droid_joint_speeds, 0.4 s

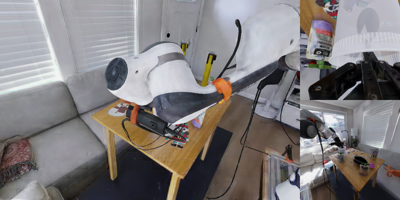R joints 4 26 37 -86 -53 71 133, 562 136 132, -1 -78 -63, 100 -1 0, 7. Camera 348 604 468, 46 -71 -53, -83 -55 2

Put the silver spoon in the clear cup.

[0.00, 0.00, 0.00, 0.00, 0.00, 0.00, 0.00, 1.00]
